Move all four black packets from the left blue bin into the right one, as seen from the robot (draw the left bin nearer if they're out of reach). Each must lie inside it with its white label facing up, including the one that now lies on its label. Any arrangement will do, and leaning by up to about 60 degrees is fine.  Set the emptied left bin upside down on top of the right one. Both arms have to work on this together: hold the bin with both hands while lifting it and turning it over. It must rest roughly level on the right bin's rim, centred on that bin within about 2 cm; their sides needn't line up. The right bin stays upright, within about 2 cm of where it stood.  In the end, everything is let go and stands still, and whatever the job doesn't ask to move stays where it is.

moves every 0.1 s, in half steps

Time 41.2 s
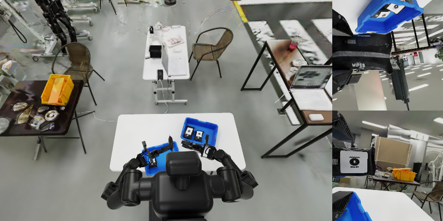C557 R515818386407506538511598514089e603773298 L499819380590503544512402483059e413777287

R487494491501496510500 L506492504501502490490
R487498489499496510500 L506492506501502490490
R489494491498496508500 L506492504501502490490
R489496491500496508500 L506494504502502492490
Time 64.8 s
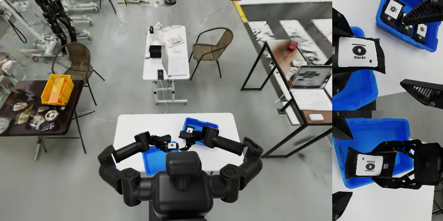C557 R513822385442581507499491600090e613745332 L496835385555583508502509400063e403753328

R480548503
R484528501
R486524499
R484524503
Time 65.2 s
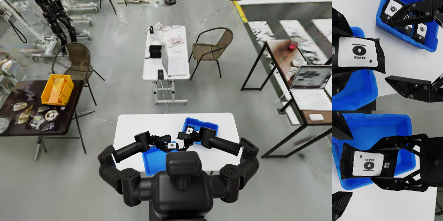C557 R509828385442581507499491600090e609748333 L496835385555583508502509400063e403753328

R482526499
R488516499
R490514499
R492514500
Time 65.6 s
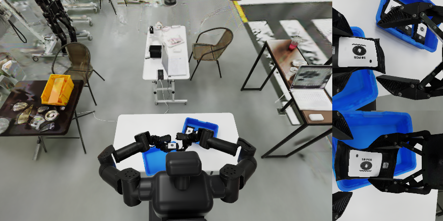C557 R507831386442581507499491600090e607750334 L496835385555583508502509400063e403753328

R490514499
R490514499
R490514499
R492516498
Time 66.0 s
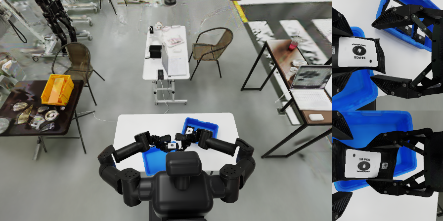C557 R505834386442581507499491600090e605751334 L496835385555583508502509400063e403753328

R494510500
R498504498500500500460
R498502500500500500460
R498502500500500500460
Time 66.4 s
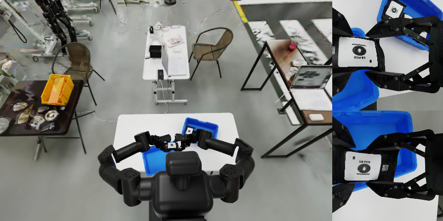C557 R505835385442581506499492600063e605752334 L495836386554584509503509400063e403753328

R500500502502500500460 L504498496
R502500504502500500460 L508496496
R502500504502500500460 L508496496
R502502504502500498460 L508498496
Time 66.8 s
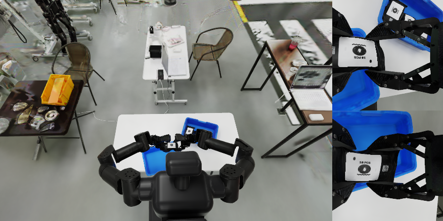C557 R505835385442581506499492600060e605752334 L495836386554584509503509400063e403753328

L506498496
L506498496
L506498496
L506498496
L506498496
L506498496
L506498496
L506498496
L506498496
L506498496
L506498496
L506498496
L506498496
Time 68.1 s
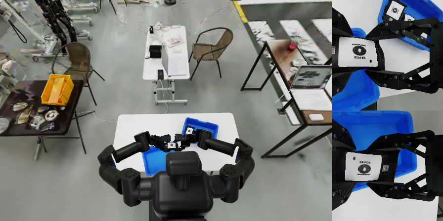C557 R505835385442582506499492600060e604752335 L495836386554584509503509400063e403753328

L506498496500502500526
L506498496500502500526
L504498498500502500522
L490506507500498502509
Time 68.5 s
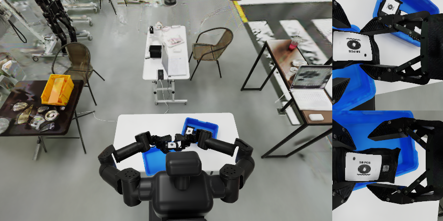C557 R505835386443582507499491600059e604752335 L498835384556583507501508400087e403753328

R496498498 L487506511
R498498496 L488504509
L492502506
L494502504
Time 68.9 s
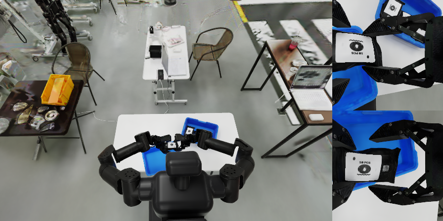C557 R505835386443582507499491600059e604752335 L496835385555583508501508400088e402752328

L480476501
L466450498
L460436498
L472456498
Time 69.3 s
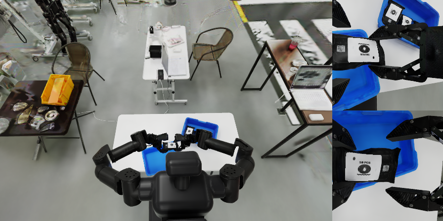C557 R505835386443582507499491600059e605752334 L490827384555583508502509400088e397748325

R519502509498516502490 L464464498498492500500
R537504520498532502490 L451460491496484500500
R531506512500522500490 L462472498498488500500
R529506510498522502490 L468500494494482500500
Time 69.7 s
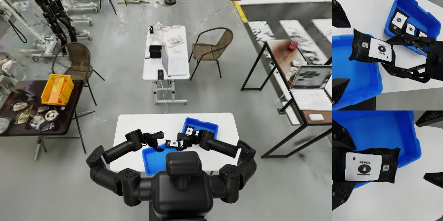C557 R510835389444581515515492599059e608753331 L483821384554584512511507401088e392744321

R537506518498532502490 L464518492490470501500
R551510521498538500490 L455526490490464501500
R547508519498536502490 L457528490490464499500
R549508519498536502490 L459530488488464499500
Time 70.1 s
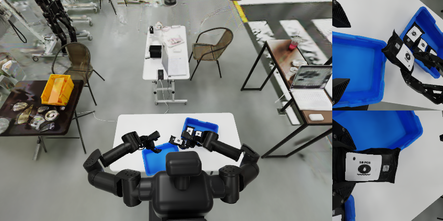C557 R520837393449581529540493591059e611754325 L474825384550584520537500407088e389744316

R549508521500538502490 L459530488488464501500
R547508519500538502490 L459530490488464501500
R549510517498538502490 L459530490486466499500
R549510519498536502490 L457530490484466501500
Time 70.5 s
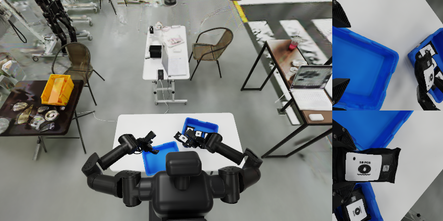C557 R529838398457580542564494577059e613756319 L466830382544587524559492420088e389746312

R549510521498536502490 L458530492484464501500e505524480
R551510521498538500490 L466528494482466499500e509526483
R551510521498538500490 L467530488480466499500
R547510519498538502490 L466526494480468501493
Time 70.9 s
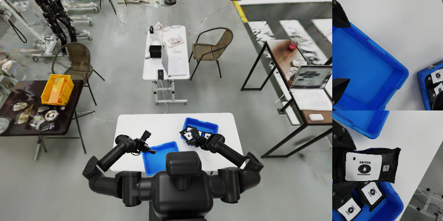C557 R540839403470580551582495556059e612759315 L458836381537590523578484439087e390750310

R549510521498538502490 L468526494480468499493
R547510519498538502490 L470524496478468499492
R549510521498538502490 L468526494476470499495
R547512519498538504490 L470522500478470499494
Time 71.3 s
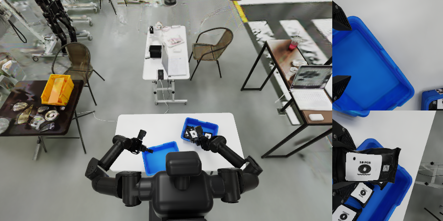C557 R550840408483580557595497532059e611763312 L450841380532593516589476461079e393754311

R549510521498538502490 L470520502478470499495
R549512519498538502490 L472520500478470499493
R549510521498538502490 L472520502476470499495
R549512519498538502490 L472520500476470499493
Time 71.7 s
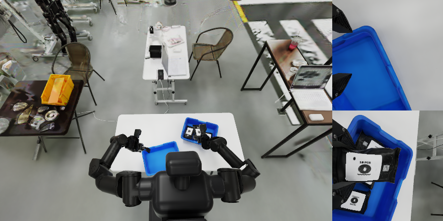C557 R560841412499581559600498505059e607767310 L444845379529595506595472486072e396756314

R547510521498538502490 L472518504478470499495
R547516521498538502490 L472518500476470497493e510492530
R547520523498538502490 L470518500476470497495e510488534
R541532518498532502490 L462520502476472501493
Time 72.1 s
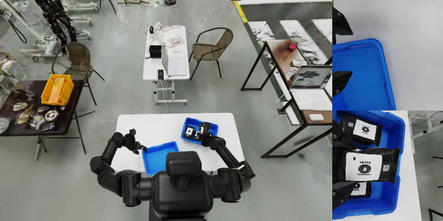C557 R570845417513581556598499478059e601771310 L437849378530595495595471513065e399756319

R533540520498526502490 L468520502476472501495
R523550515498516502490 L486510503486484501500
R513554513500508500490 L500502504496494500500
R506560508 L506500502
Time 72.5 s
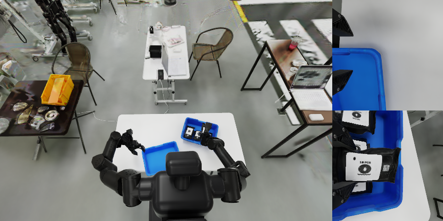C557 R574854420518582555595500469059e595773313 L434851378530595490593473525061e401756323

R500560508
R500552506 Le492488502
R500544506 Le492488504
R500538506 L494498500
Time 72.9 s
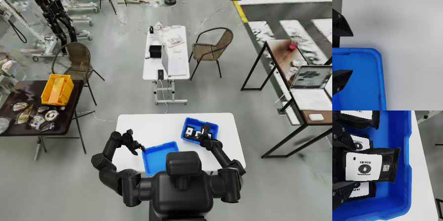C557 R574864421518582555595500469059e591774316 L435851378530595490593473525061e401755323

R502534506
R500520502500500500514
R500506500500500500512
R500502500500500500509
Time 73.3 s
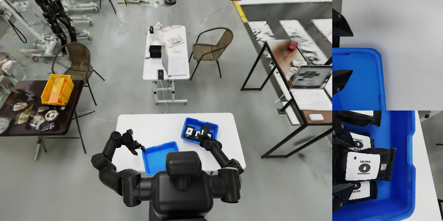C557 R575868422518582555595500469068e589774317 L435851378530595490593473525061e401754323

hold
hold
hold
hold
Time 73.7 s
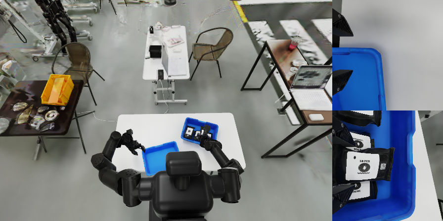C557 R575868422518582555595500469069e589774317 L435851378530595490593473525061e401754324

R498470494
R495440490
R497426490
R500456492
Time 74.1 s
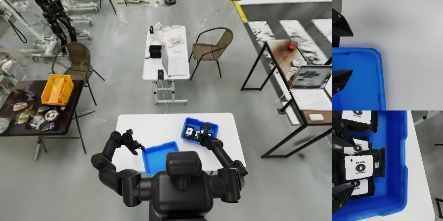C557 R574857421518582555595500468069e594773314 L435851378530595490593473525061e400754324

R499458490
R499442484
R499426490 Le494490504
R500454494 Le494488504
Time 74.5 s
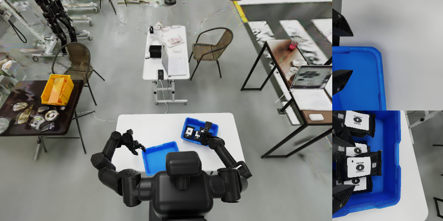C557 R573846418518582555595500468069e599772311 L435851378531595490593472525061e400754324

R483488481499490510500 L494500500
R468508462495480522500
R469508454495478524500
R471508454493478522500
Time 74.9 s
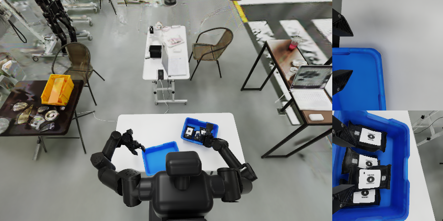C557 R566846412497584553597515482069e604770307 L435851378530595490593473525061e400753324

R465510454491478519500
R468508458491480517500
R464506458491480517500
R466506456489480513500
